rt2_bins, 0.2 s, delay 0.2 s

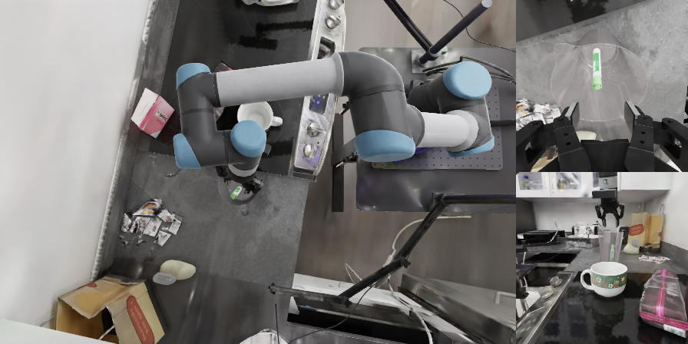R 592 401 224, 9 33 -94, -96 28 1, 52. Camera 523 440 1186, 2 -9 -100, -99 -17 0

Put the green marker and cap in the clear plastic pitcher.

0 125 125 131 129 128 128 1
